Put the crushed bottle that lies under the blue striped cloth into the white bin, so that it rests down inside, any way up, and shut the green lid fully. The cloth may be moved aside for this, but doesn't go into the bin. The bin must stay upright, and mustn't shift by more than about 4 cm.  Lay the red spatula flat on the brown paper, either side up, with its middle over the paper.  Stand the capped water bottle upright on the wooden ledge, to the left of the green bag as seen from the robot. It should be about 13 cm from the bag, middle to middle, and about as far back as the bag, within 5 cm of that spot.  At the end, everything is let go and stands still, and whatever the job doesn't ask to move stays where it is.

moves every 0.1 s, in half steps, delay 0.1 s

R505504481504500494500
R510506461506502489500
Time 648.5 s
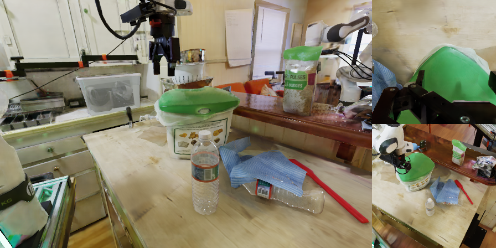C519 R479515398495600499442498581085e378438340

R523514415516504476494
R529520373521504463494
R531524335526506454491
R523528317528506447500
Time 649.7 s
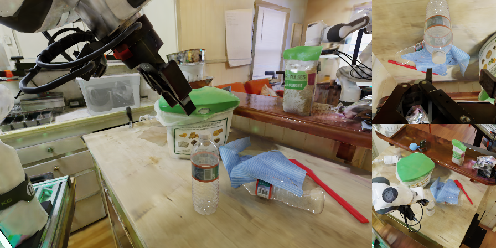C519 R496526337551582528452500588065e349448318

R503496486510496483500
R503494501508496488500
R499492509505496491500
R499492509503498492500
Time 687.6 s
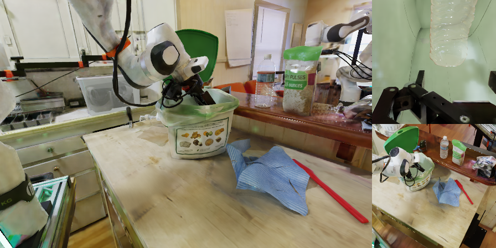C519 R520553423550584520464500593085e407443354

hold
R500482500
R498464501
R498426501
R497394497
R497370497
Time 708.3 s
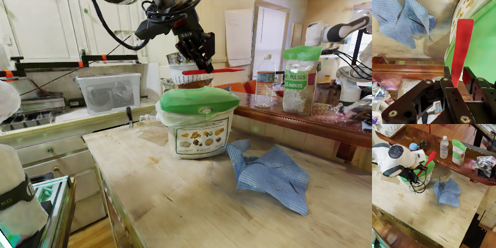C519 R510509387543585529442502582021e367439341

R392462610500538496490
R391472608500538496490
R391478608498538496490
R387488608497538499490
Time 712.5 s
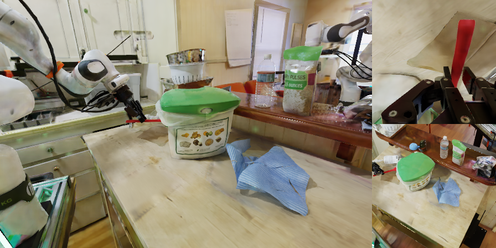C519 R446567452553585496504502600021e341459379

R501568502
R508584508
R513578510
R515566511502502495490
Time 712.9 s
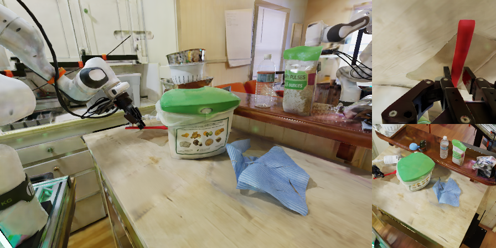C519 R444578451552585494503505600021e342461383

R514546512505502496490
R510532518507502495490
R509516520507502495490
R507506521507502495490
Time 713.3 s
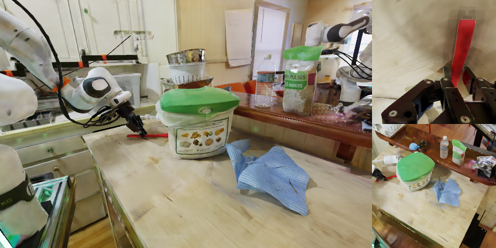C519 R445585450552585493503506600021e343464388

R507500521507502495490
R506498519507502497490
R506498519507502497530
R506498519507500497530
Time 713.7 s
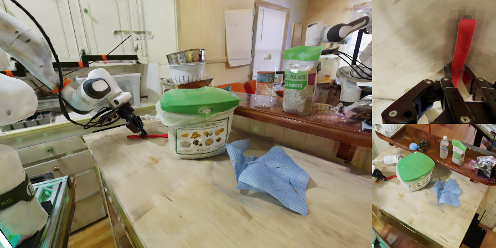C519 R445585451552585494504505600021e343465389

R506498515506500498530
R504498509504500498521
R502498504502500499512
hold
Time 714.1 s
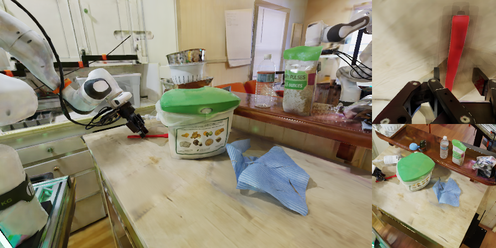C519 R446585453553585496504503600049e343465389

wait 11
R497480499
R493458499
R487418499497500499507
R478390494496500502507
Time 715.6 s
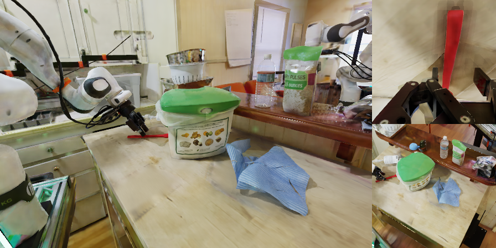C519 R446582454554584497504501600051e342464387

R468366492494500502520
R461356490495500504514
R460368488494500507521
R467386488494498507512
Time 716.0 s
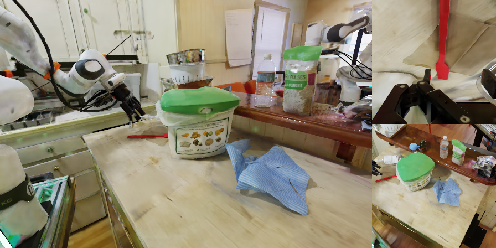C519 R443562455556583497505500600071e337460376

R479418485492498508513
R486442482492498506506
R494470481492500506500
R498488479491500504500
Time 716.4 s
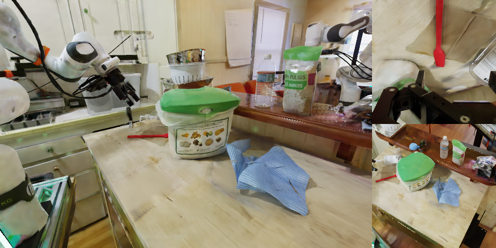C519 R439548456555584499504499600085e334458368

R500498480491500504500
R502500480491498504500
R502500480491498504500
R502500480491498504500
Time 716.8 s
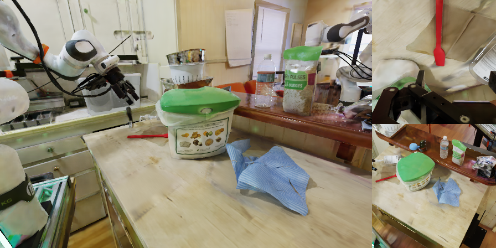C519 R439547455555584498504499600085e334457367

R500500485493500503500
R499500492494500502500
R497502497
hold
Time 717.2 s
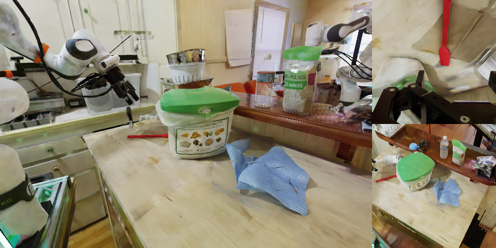C519 R440547453554584495504503600085e334457367

hold
hold
hold
hold
hold
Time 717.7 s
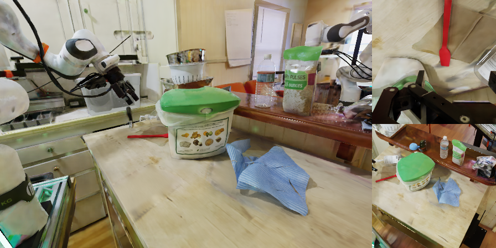C519 R439547453554584495504503600085e334457366

hold
hold
hold
hold
